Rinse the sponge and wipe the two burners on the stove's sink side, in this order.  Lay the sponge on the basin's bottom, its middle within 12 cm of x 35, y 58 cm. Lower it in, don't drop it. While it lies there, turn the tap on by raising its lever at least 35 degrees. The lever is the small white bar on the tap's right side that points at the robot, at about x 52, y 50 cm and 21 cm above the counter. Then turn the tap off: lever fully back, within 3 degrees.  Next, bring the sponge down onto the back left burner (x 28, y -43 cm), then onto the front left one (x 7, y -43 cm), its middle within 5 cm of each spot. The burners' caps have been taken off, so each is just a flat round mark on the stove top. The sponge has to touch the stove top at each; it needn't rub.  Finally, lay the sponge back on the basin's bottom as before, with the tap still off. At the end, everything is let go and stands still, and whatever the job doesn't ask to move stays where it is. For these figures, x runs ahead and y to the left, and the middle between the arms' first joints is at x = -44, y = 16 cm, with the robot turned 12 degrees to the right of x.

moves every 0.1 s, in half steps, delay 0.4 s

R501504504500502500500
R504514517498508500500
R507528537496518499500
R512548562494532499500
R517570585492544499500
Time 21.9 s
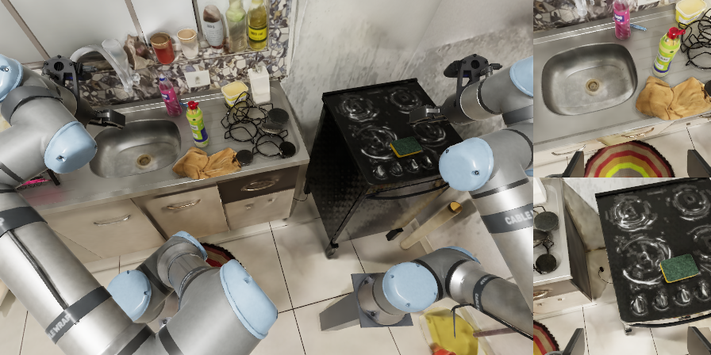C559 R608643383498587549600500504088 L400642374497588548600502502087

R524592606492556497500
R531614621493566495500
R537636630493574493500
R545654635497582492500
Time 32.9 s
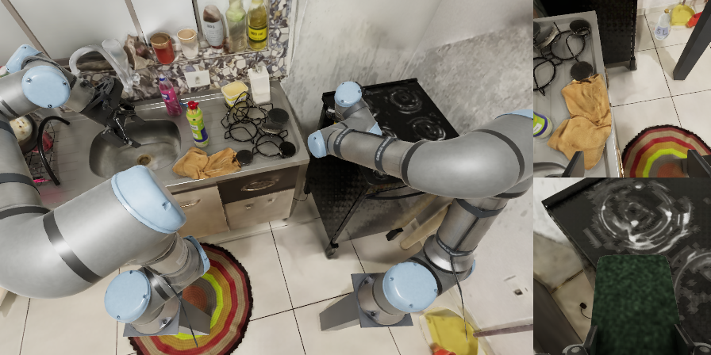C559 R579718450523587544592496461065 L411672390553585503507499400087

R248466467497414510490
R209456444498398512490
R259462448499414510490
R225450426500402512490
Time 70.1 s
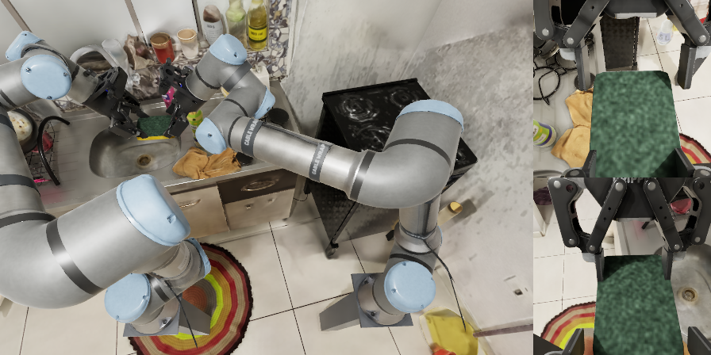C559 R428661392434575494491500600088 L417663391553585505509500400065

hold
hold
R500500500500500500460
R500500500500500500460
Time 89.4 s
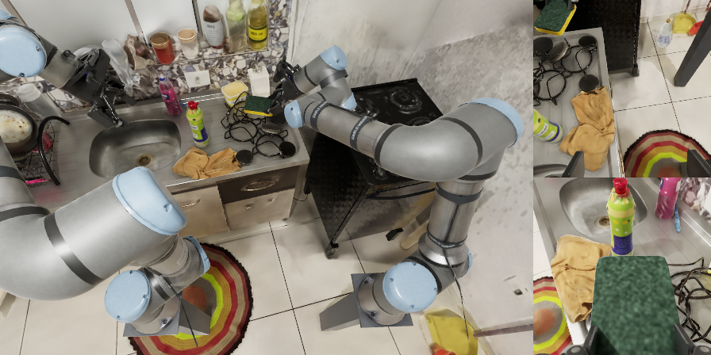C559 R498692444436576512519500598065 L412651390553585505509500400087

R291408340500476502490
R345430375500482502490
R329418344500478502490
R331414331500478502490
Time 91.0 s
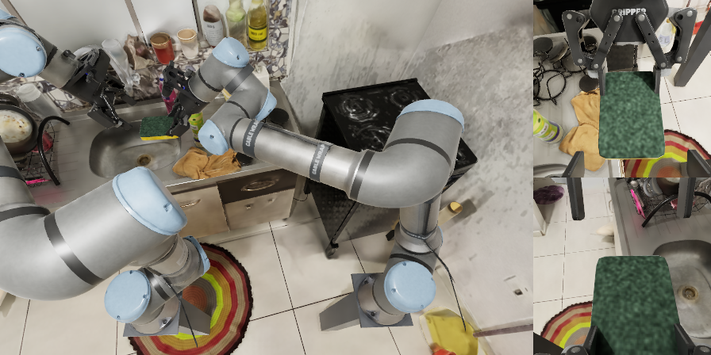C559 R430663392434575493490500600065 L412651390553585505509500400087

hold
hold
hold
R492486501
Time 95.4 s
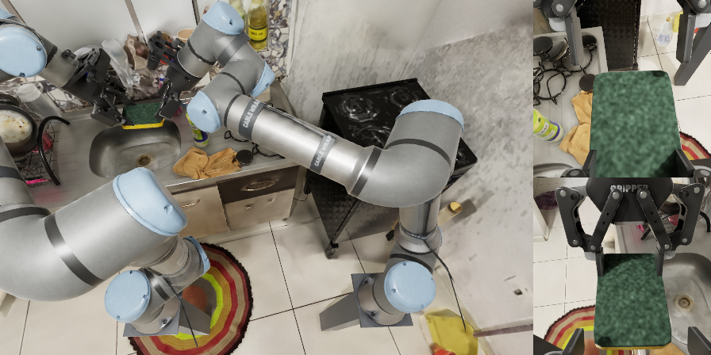C559 R428643392434575493490500600088 L412651390553585505509500400065

R504492501
R502492500
R502494500
R502496500
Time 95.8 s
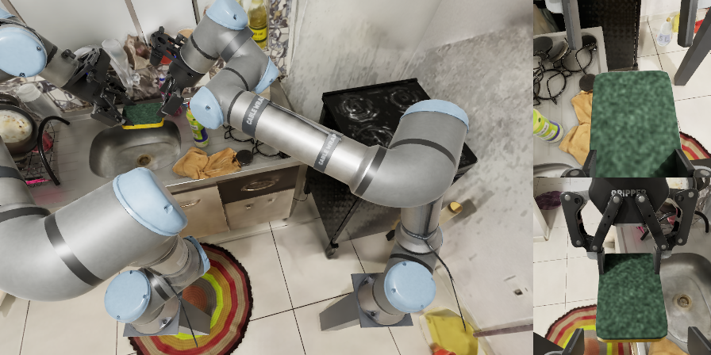C559 R430641393434575493490500600088 L412651390553585505509501400065

hold
hold
hold
hold
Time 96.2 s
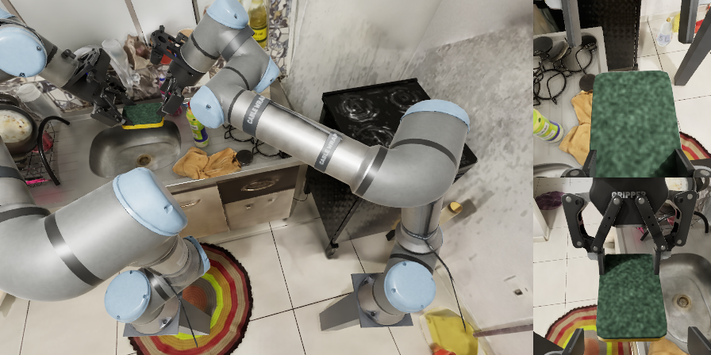C559 R430641393434574493490500600088 L412651390553585505509501400065

hold
L497504506
L488512517498498500490
L471528535498494502490
L452548558498488502490
L433572580497484504490
L414596602497478504490
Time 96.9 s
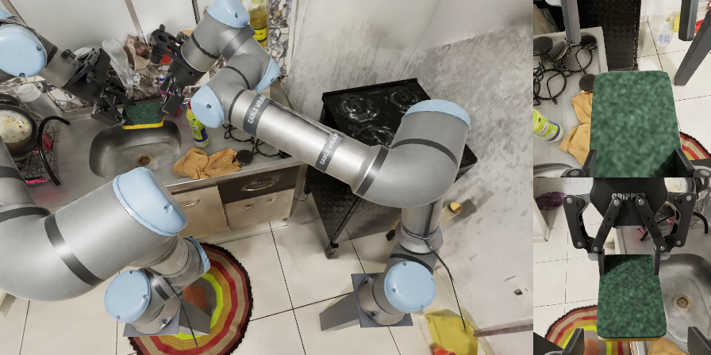C559 R430640393433574493490500600088 L412651390553585505509501400065

L400620618497474504490
L386644632497470504490
L377666641497466504490
L370688646499462504490
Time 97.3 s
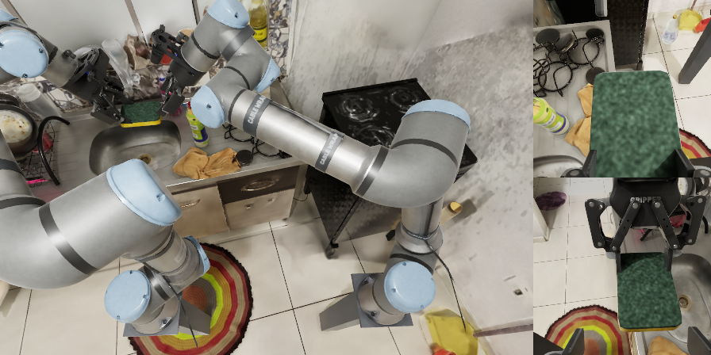C559 R430640393433574493490500600088 L408655395552585506512500401065

L401650612499470504490
L399664612499468504490
L397682612499464504490
L390710617500460502490
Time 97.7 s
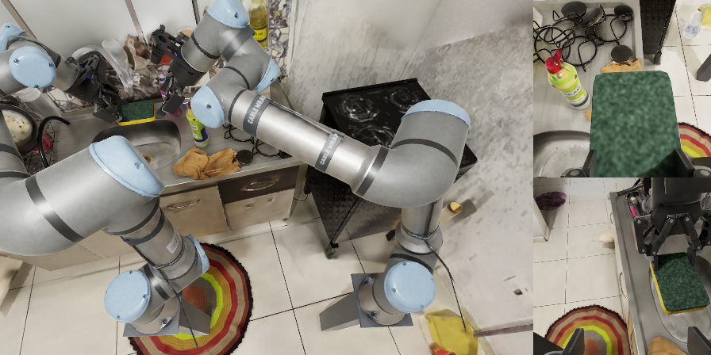C559 R430640393433574493490500600088 L396669410549586511523500403065

L413672592500468502490
L414688588500466500490
L417702582500464500490
L415726582500458500490
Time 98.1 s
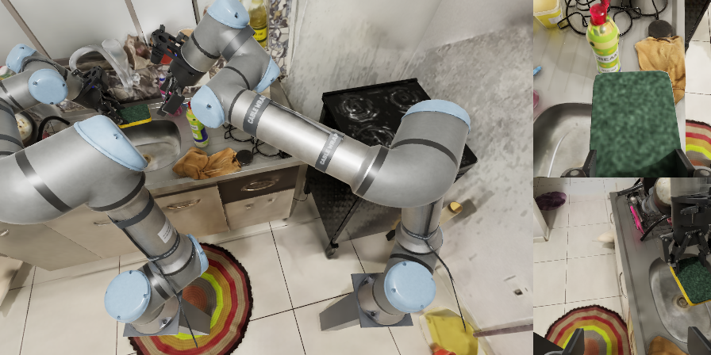C559 R430640393433574493490500600088 L381692427545587519538500408065

L433684562500466500490
L438694554500464498490
L446700545500464498490
L448716540503462496490
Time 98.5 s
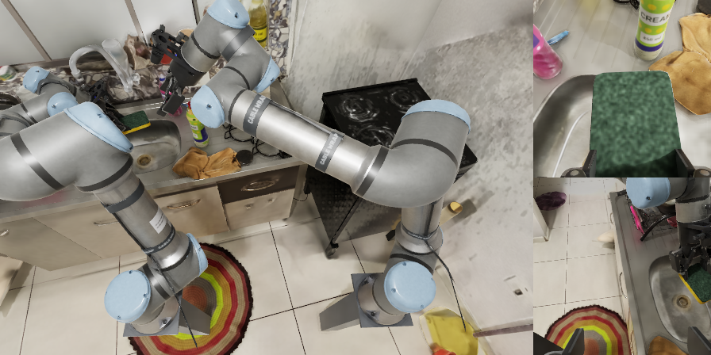C559 R430640393433574493490500600088 L371711437542588524550501413065

L453724532503460496490
L461722523503460496490
L472712512503462496490
L481696504503464496490
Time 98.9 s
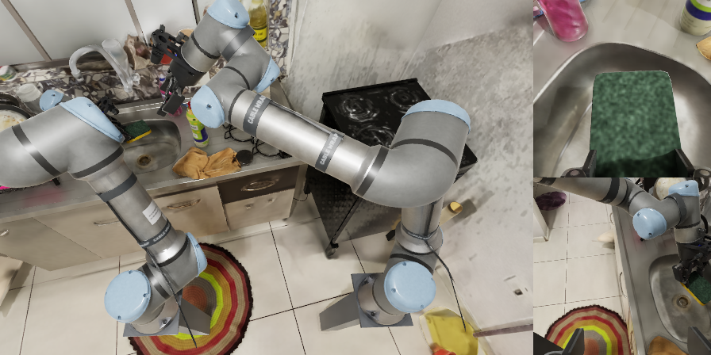C559 R430640393433574493490500600088 L361739446537587532564501423065

L488674496504468497490
L495652491505472495490
L500626488503476496490
L502600488503480496490
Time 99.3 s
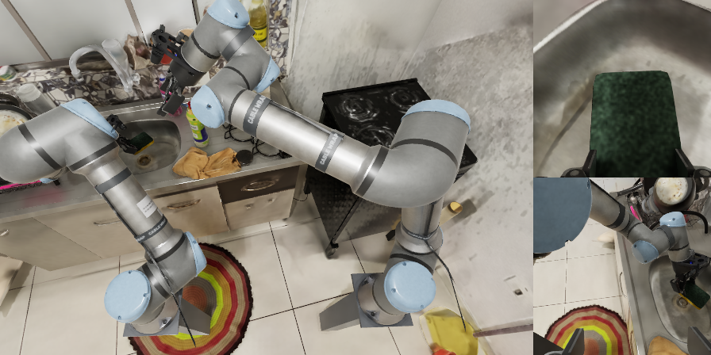C559 R430640393433574493490500600088 L356765450532587538576501435065

L503572490501486496490
L503548492500490498490
L503528494
L503516496
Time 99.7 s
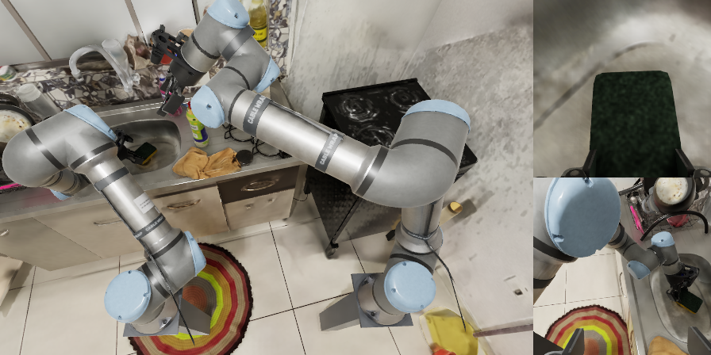C559 R430641393433574493490500600088 L355783449529585544583501444065

L501510496
L501506496
L501506496
L501504496
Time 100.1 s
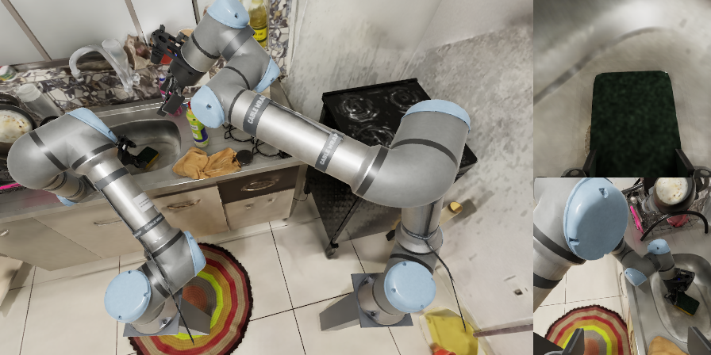C559 R430641393433574493490500600088 L355790449527585545586500448065

hold
hold
hold
hold
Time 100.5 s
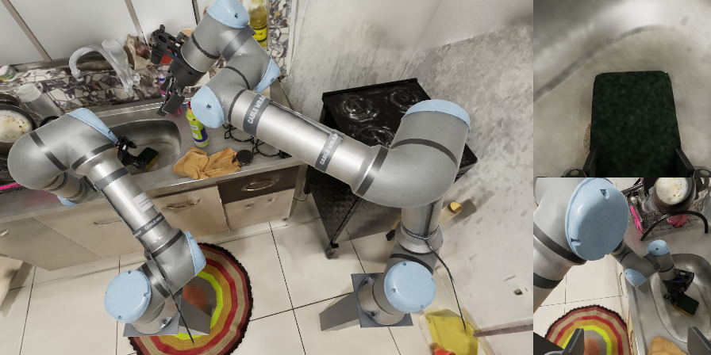C559 R430641393433574493490500600088 L355791448527585545586500449065

L500502502
hold
L500504502
L500506502
L500506502
L500506502
L500506502
L500508502
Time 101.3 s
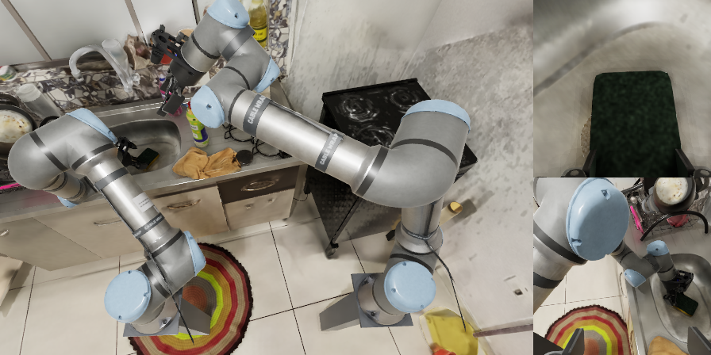C559 R430641393433574493490500600088 L355791448527585545586500449065

L500500500
L500500500
L500496500
hold
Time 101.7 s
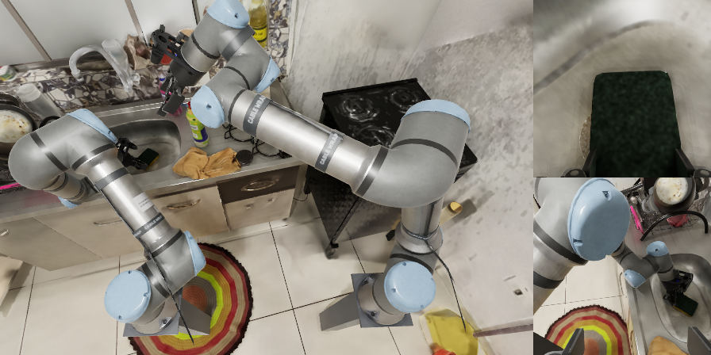C559 R430641393433574493490500600088 L355792448527585545586500449065

L500496500500500500522
L500496500500500500522
L497478496500500500522
L495460491500500500522
L490430485500500500516
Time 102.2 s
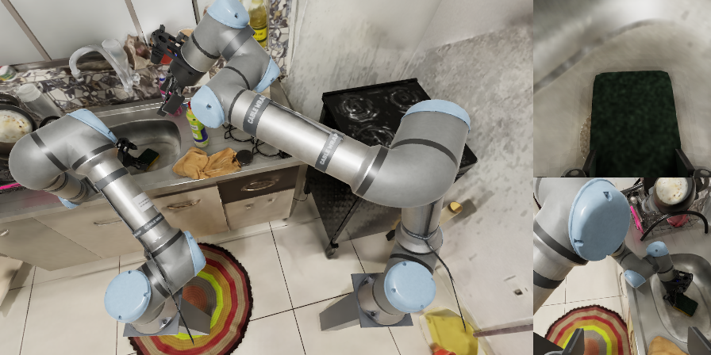C559 R430641393433574493490500600088 L355793448527585545586500449065

L486406480
L483378476
L482356471
L480344469
